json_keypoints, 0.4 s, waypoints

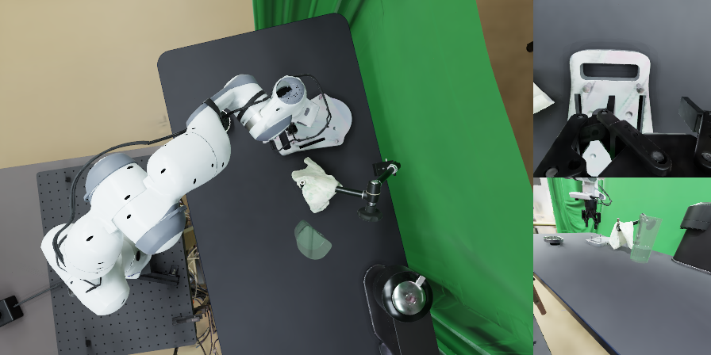R 567 351 102, 0 0 -100, -20 98 0, 72. Camera 474 112 1379, 1 4 -100, 99 -16 0
{"arm": {"points": [566.7, 350.8, 222.4, 575.8, 305.8, 102.3, 557.3, 396.3, 102.5]}}

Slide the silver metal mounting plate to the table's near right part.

{"arm": {"points": [569.7, 352.1, 156.6, 575.4, 322.4, 36.6, 563.6, 382.1, 36.7]}}
